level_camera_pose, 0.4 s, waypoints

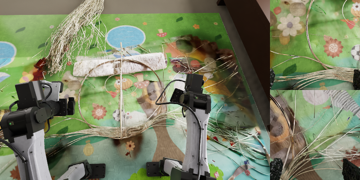R 248 681 269, 17 91 38, 91 0 -42, 75. L -300 596 215, -4 86 51, 100 2 3, 94. Camera 917, 1 90 43, 100 -1 0
R562670317517591538591500458075 L425649304496586551600502503094

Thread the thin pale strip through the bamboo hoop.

R571684328534590527563500422062
